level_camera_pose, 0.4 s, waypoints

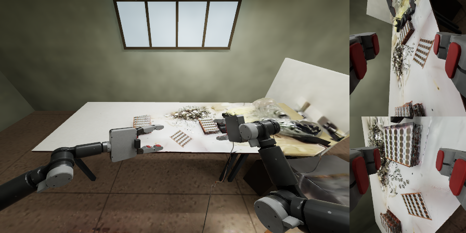R 310 599 626, -14 70 70, 10 71 -69, 105. L -82 513 474, 78 34 52, -7 88 -46, 106. Base. Camera 713, 0 61 79, 100 0 0
R577650407486570570510571431105 L480628369578534552493588454106 B500500500

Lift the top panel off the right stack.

R577650407486570570510571431106 L480628369578534552493588454105 B520505499
